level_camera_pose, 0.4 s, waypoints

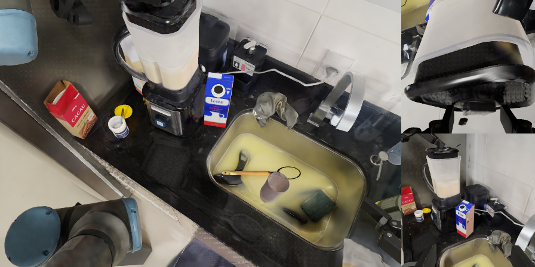R 274 375 100, -45 38 81, 88 0 48, 87. L -78 312 469, 63 62 47, -60 0 80, 60. Camera 939, 0 89 45, 100 0 0
R568594275455538581588500548087 L481578367563562547440500580060

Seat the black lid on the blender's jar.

R568594275455538581588500548088 L481579367563562547440500580021
